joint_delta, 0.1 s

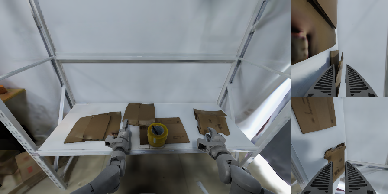R joints -64 -59 -32 -127 -29 -62 -7, 542 -380 98, 89 -27 -36, 35 -10 93, 37. L joints 40 26 53 -81 -133 -39 -21, 663 154 56, 99 -2 -11, 11 -3 99, 31. Base. Camera 42 25 673, 84 -1 -54, -1 -100 1

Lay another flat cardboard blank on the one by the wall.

R500500500500500500500501 L494507503481498492554502 B500500500
